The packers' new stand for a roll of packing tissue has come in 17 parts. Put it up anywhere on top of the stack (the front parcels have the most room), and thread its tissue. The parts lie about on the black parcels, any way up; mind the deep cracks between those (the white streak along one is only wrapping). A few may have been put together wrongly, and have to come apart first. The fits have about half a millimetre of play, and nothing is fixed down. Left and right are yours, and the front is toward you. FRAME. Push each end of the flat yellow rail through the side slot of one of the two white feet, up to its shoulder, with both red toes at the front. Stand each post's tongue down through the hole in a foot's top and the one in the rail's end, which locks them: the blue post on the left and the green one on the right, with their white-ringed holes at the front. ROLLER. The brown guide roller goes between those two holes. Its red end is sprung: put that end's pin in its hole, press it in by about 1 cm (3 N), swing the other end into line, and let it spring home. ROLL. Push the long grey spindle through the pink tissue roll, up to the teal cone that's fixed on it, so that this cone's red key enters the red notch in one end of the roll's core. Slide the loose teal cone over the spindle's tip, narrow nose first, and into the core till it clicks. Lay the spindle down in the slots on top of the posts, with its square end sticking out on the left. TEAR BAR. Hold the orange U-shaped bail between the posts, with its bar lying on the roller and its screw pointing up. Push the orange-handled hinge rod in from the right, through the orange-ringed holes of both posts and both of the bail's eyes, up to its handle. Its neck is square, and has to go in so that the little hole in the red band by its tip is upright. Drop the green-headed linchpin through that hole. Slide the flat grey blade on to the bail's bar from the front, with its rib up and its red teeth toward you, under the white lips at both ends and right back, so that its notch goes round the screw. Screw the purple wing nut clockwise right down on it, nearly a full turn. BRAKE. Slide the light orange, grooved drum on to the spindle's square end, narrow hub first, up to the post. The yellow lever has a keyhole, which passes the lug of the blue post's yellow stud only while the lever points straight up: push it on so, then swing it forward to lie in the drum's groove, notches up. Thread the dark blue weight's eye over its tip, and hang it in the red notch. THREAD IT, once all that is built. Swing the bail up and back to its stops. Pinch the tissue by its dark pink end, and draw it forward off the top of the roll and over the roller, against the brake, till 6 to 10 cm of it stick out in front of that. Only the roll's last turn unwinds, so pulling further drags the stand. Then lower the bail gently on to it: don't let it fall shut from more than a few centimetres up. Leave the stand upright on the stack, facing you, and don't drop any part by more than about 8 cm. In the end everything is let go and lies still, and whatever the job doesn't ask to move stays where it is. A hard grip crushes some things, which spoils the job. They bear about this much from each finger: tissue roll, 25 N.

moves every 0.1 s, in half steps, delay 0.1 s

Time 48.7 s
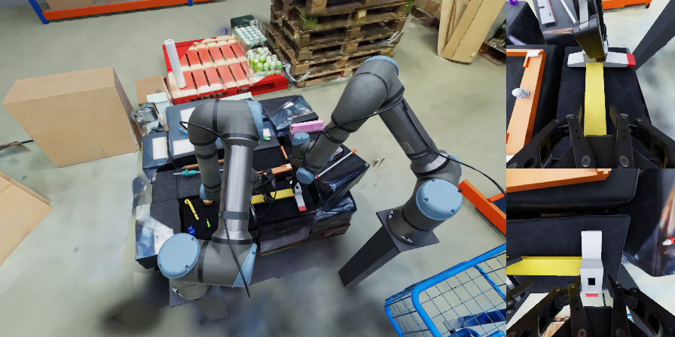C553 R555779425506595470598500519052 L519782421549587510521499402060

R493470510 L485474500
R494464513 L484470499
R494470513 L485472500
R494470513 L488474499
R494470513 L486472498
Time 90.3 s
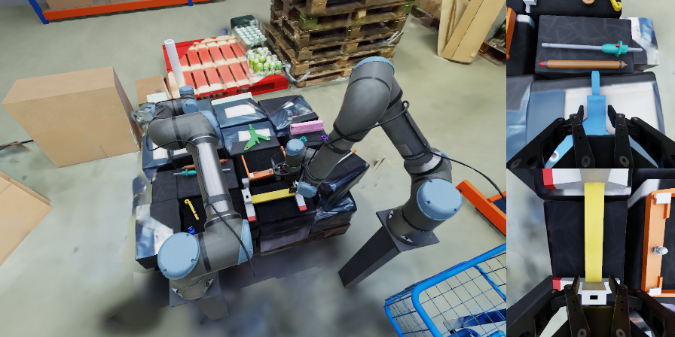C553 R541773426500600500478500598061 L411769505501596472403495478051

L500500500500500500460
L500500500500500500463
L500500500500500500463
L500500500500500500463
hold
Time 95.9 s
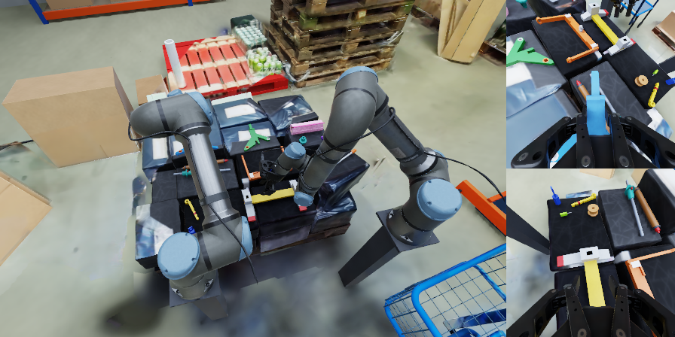C553 R505762418455589499495498600061 L430755482539587470470481407037

L549488445468434497490
L549488445468436497490
L546486447466440496490
L544484448466442496490
L543484452466444496490
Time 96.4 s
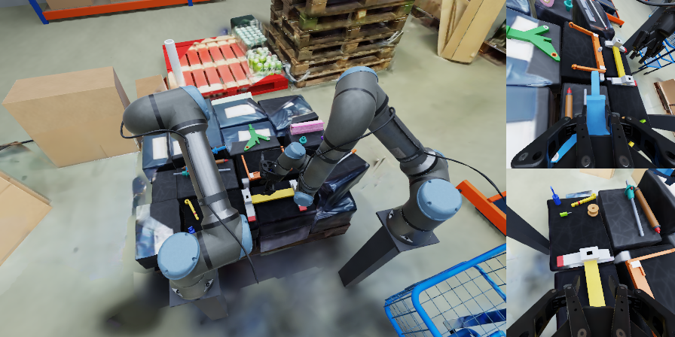C553 R505762418455589499495498600061 L441752470556578473517457412037

L542484454466448496490
L539484457466452494490
L536484460468456495490
L533486464470460496490
L528486468474466497490
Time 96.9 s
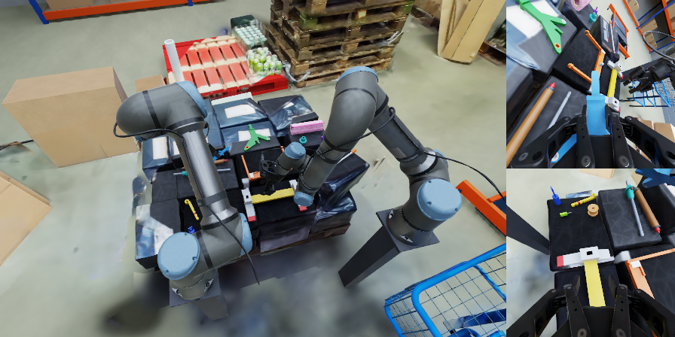C553 R505762418455589499495498600061 L450748460568570478546435439037

L524488474478472498490
L519490478482478497490
L515494484486484498490
L509498490492490498490
L505500495496496499490
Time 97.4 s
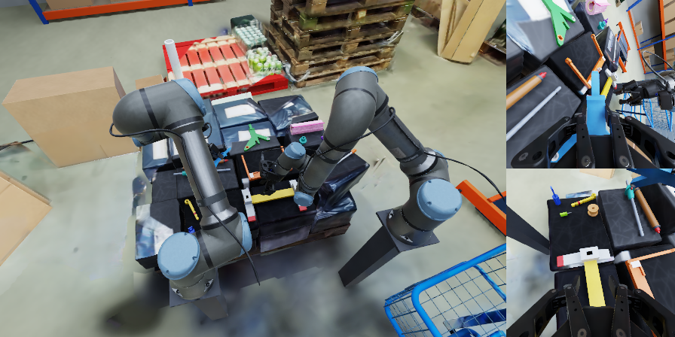C553 R505762418455589499495498600061 L454745455573565481554427459037

hold
hold
hold
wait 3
L508500488492492500490
L516498480486484498490
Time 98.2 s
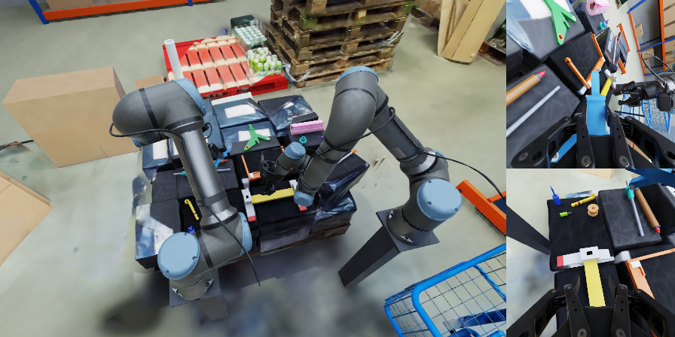C553 R505762418455589499495498600061 L455745454574565481555426461037

L522496475482478497490
L515496485488484499490
L513496485488486499490
L513496483486484498490
L519494476482480497490
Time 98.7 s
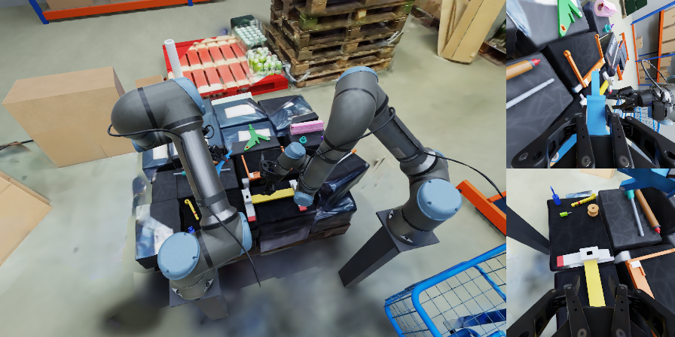C553 R505762418455589499495498600061 L459745450577561484557421477037

L513496485488486499490
L515496485486486498490
L515496484484484498490
L521496477480478496490
L513496485488486499490
